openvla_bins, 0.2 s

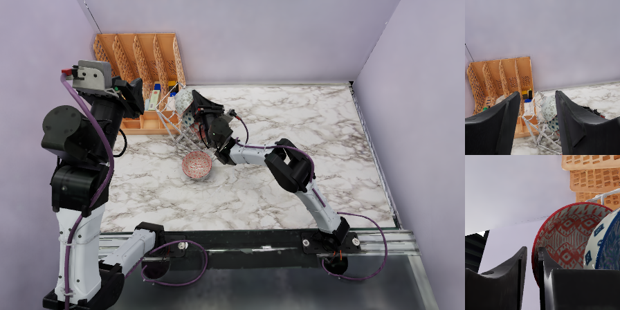R -132 -214 910, -23 -93 28, -44 35 83, 16. L -229 -165 559, 13 -94 32, 99 12 -5, 44. Camera 941, 0 -50 -87

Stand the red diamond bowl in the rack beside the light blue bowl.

129 127 128 128 128 128 60 128 128 128 128 128 128 124
